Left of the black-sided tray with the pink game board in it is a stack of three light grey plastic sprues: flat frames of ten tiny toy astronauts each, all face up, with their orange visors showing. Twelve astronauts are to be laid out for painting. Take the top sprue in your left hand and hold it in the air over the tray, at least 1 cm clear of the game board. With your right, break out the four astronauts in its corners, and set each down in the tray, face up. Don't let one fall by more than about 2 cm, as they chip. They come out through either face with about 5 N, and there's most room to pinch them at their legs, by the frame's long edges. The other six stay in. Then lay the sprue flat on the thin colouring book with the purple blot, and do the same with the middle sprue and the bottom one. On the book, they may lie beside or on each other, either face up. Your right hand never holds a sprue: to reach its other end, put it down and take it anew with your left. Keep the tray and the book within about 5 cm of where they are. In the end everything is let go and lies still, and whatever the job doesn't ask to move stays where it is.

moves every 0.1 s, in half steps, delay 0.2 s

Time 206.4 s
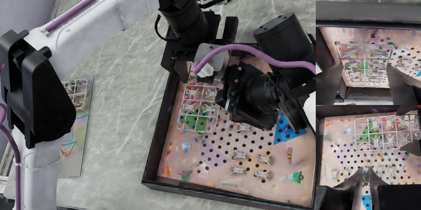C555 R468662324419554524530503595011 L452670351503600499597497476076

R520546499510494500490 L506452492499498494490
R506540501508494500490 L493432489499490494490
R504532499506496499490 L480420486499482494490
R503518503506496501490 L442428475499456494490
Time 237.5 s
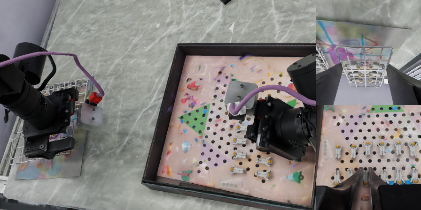C555 R471674315419554522527502596011 L366672332491599492503493400076

R497492503 L516532517504508491490
R497492503 L516528508500502492490
R497492503 L515522502498500490490
R497492503 L515514501500498492490
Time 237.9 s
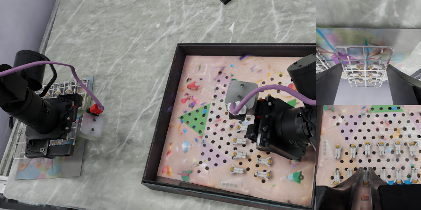C555 R471674316419554522527502596011 L365676334491599495495494400076

R499494502 L515510501502496491490
R498496500 L515508501502496491490
L514508499502496491490
L516508498502496491490
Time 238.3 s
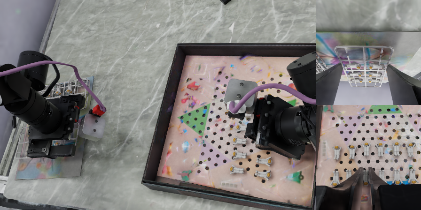C555 R471674316419554522527502596011 L365676335491599495494494400076

L514508497500496492490
L512504497501496494490
L510502500501496494490
L508502498
